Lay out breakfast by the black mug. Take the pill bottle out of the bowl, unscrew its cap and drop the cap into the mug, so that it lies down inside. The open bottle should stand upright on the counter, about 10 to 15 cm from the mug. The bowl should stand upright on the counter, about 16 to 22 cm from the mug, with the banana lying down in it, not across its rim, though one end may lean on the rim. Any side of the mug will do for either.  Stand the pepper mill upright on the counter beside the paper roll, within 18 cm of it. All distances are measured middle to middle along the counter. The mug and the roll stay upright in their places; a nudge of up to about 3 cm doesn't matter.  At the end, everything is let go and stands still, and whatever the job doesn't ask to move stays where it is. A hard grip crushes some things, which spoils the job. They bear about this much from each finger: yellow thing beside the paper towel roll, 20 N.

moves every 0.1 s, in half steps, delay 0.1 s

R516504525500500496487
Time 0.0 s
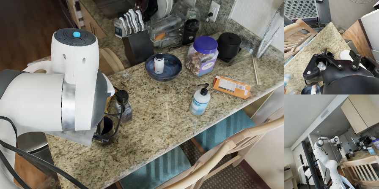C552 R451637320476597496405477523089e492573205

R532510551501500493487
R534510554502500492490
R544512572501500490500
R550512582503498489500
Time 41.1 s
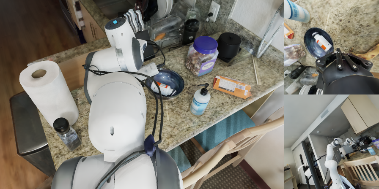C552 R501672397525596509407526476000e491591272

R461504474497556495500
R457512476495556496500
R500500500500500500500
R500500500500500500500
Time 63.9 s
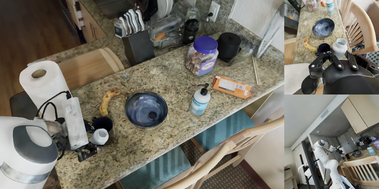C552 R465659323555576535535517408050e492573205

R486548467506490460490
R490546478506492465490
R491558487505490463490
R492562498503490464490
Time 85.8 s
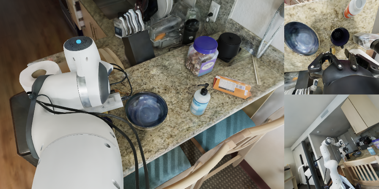C552 R460665358498600508405501470056e489574238

R492536607510534501500
R493540604510534501500
R493542595508532502500
R495536574505524502500
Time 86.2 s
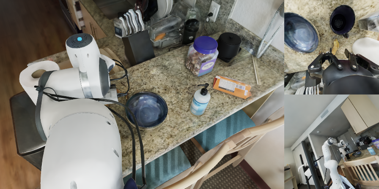C552 R458668372499599514401501486056e487577248

R496538559505520502500
R498538547505518502500
R500540537505518502500
R500538530504514500500
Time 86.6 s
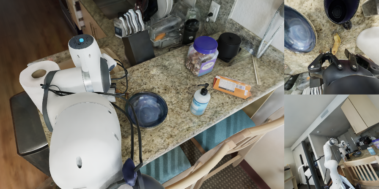C552 R458673380499599517400500496056e486580255

R500534525504512500500
R498530522504510500500
R499528519504510500500
R501526518502510499500
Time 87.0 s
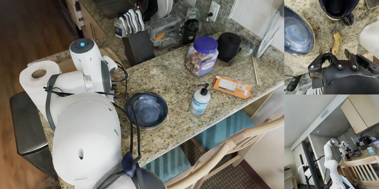C552 R458677382500598519400499502056e486582257

R502528517502508499500
R501526515502508499500
R501520513
R501516511
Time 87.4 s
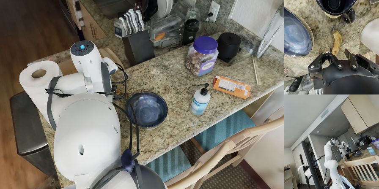C552 R458679384500598520400499506056e485582259

R500512509
R502510508
R502510508
R501510506
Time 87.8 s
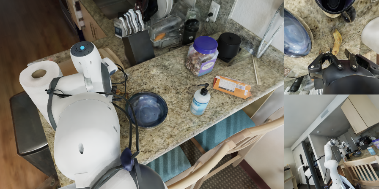C552 R458680384501598520400499507056e485583259

R500508504
R499504503
hold
hold
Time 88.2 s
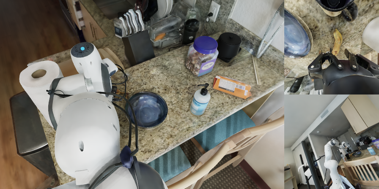C552 R458681385501598520400500507056e485583260

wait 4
R500504500
R501510502
R501516502
R500522504
R501524506
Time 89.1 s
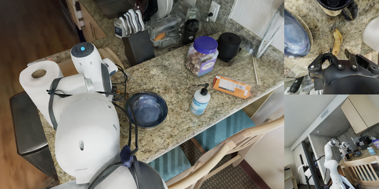C552 R458682385501598520400500507056e485584261

R501524506
R501522506
R501522506
R501522506
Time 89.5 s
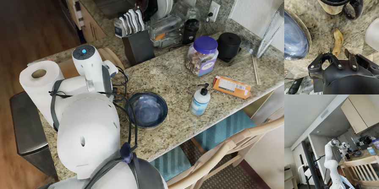C552 R458685386501598520400500507056e485585262

R501522506
R500522504
R500520504
R500520504
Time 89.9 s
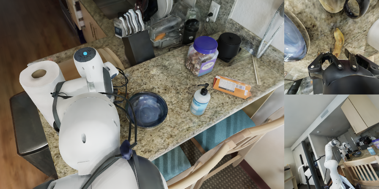C552 R458688387501598520400500507056e484586264

R500522504
R501522506
R501524506
R501522506
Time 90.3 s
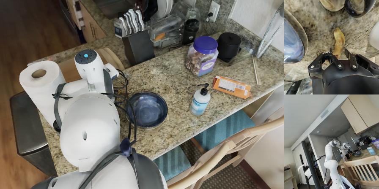C552 R458691387501598520400500507056e484586265

R500522504
R500516504
R499510503
R501504502
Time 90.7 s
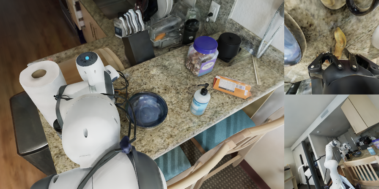C552 R458693388501598520400500507056e484587266

hold
hold
hold
R500502500500502500474
R500502500500502500474
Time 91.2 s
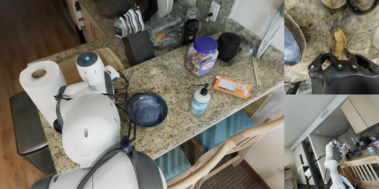C552 R458693388501598520400500507054e484587266

R500502500500500500477
R500502500500500500487
R500500500500500500495
hold
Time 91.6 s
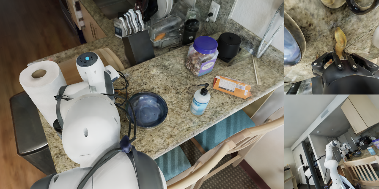C552 R458693388501598520400500508030e484588266

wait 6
R499480498
R499460498
R511422494
R523386488496500497500
R555374467495500496500
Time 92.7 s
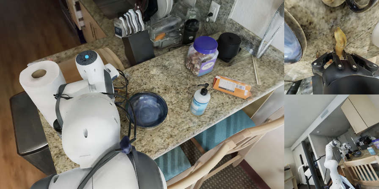C552 R458690389501598521400500508030e484587265

R581372453494498494500
R571410454494496497500
R549446460494496497500
R520478466495494498500
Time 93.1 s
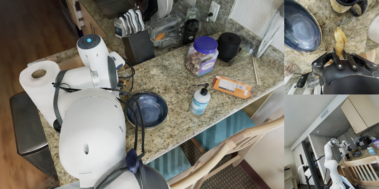C552 R467674387504598521401502510030e487583259

R504496470494494501500
R502498474496494500500
R501494477496494500500
R500490479496494502500
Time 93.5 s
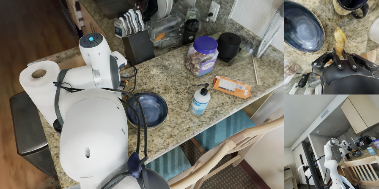C552 R469674386505598520401503510030e487582258

R499490482
R498492488
R499496494
hold
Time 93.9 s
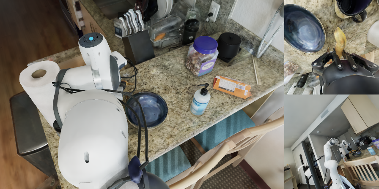C552 R469672384504598519400503507030e487581256

hold
R499504503
R497502504
R498502505
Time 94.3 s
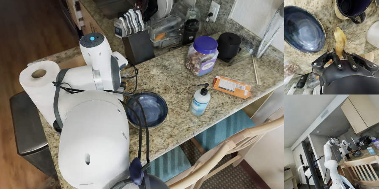C552 R469672383503598518400502507030e488581255

R498502505
R498502505
R498502505
R498502505
R498502505
R498502505
R498500505
R498500505
R498500505
R498498505
R525488495501500497500
R550478484
R576480472500500496500
R594486460
R602494444497500495500
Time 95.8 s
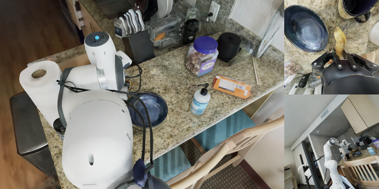C552 R474671383504598519400503508030e489580255

R578500446495500496500
R569512444
R568524445497498495500
R572534444
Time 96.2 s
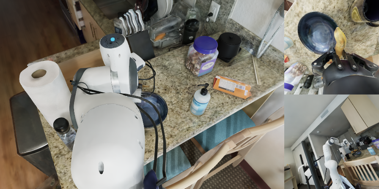C552 R487672379506598517401505509030e491579252

R561528453
R548534462
R529536470
R520538473
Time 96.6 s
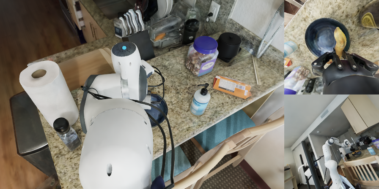C552 R495678375507599515401506509030e493578250

R515536478
R514530481503498496500
R515524485
R514520488
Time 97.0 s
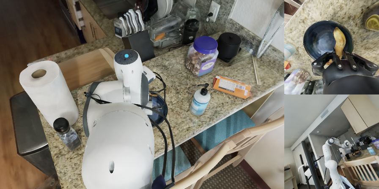C552 R496683373507599515401506509030e493578250

R514520492
R514522492
R512524493
R514522492
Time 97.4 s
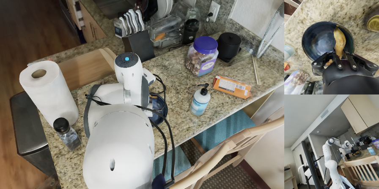C552 R496685373507599515401506509030e493578251

R514518492503498496510
R514512492503498496510
R514508492502498495508
R513506491
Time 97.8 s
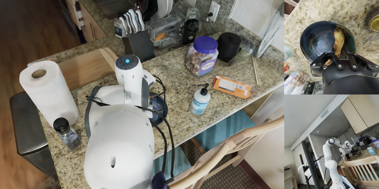C552 R496686373507599515401505509040e493578251

R511506492
R510506492
R505504493
R502500495
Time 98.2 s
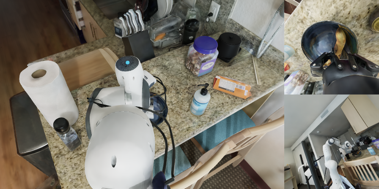C552 R497687372508598516401507508040e493578251

R500496496
R498494496
R498494496
R498496496
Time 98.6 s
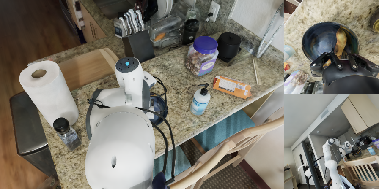C552 R498688372509598516401508507040e493578251

hold
hold
hold
hold
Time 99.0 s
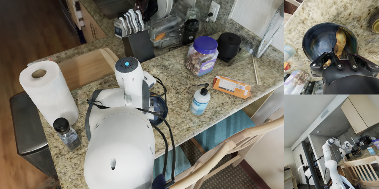C552 R497687372509598516401508507040e493578250

hold
R497468495
R494434489
R489390481498500501540
R487356473498500501540
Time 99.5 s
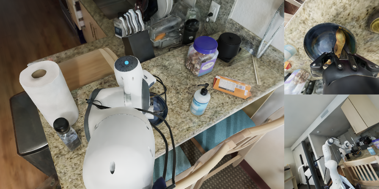C552 R497684371509598517401508508041e493577248

R484336470496500502540
R481330469496500502537
R484382479496500502529
R487434489496500502520
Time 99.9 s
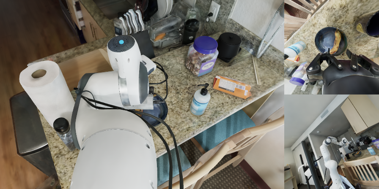C552 R496661367509598518401508508073e493574238

R489480497495500503511
R490504503492500502500
R489506506492500502500
R490506508495498503500
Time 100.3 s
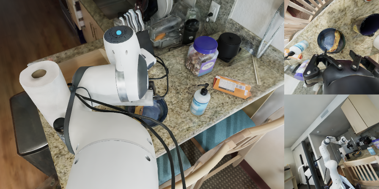C552 R496655365510598518401508508089e493573234

R490502510
R493498508
R497496506
R500496504
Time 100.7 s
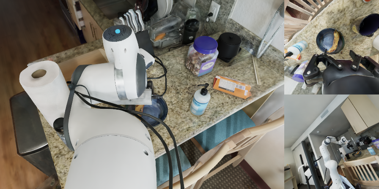C552 R494656366509598516401508508089e493574236

hold
hold
hold
hold
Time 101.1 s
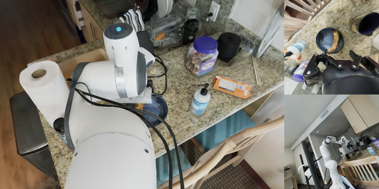C552 R494655367508598516401507508089e493574237

hold
hold
hold
hold
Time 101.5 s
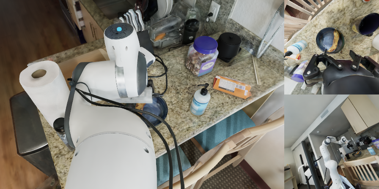C552 R494655367508598516401507507089e493574237

hold
hold
hold
hold
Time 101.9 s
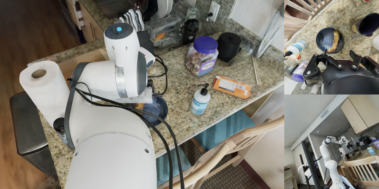C552 R494655367508598516401507507089e493574237

hold
hold
hold
hold
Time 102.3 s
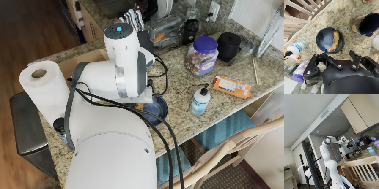C552 R494655367508598516401507507089e493574237

hold
hold
hold
hold
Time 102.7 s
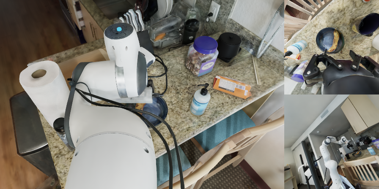C552 R494655367508598516401507507089e493574237

done
